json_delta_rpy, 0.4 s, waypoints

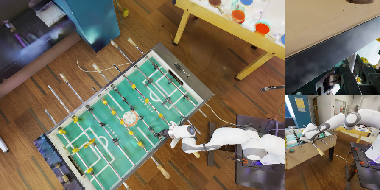R 922 -1 77, 64 20 -74, 52 60 61, 16. Camera 1045 -2 1396, 4 -25 -97, -99 -16 0

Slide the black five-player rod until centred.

{"arm": {"position": {"x": -18.2, "y": 12.4, "z": 2.6}, "rotation": {"roll": 4.5, "pitch": 5.0, "yaw": 6.9}, "grip": 0.00}}
